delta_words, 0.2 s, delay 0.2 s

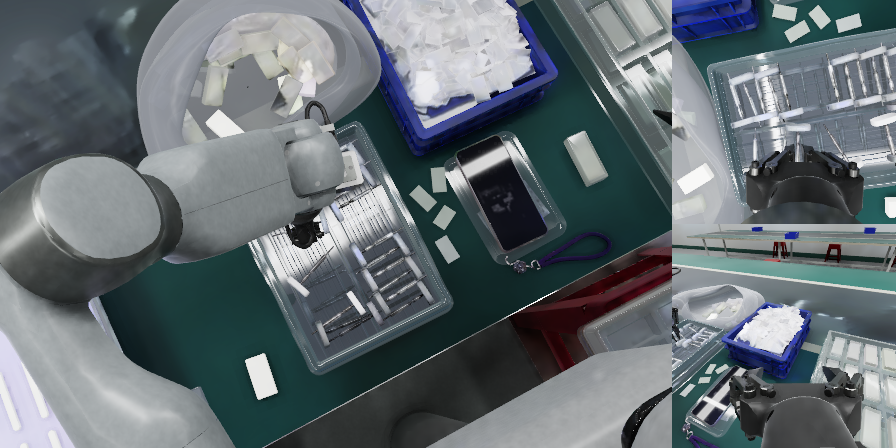R 428 928 371, -64 57 51, 62 0 78, 89. L -47 1099 227, 0 100 0, 28 0 -96, 13. Camera 1144, 0 98 20, 100 0 0

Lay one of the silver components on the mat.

L tipaway 0 close 13
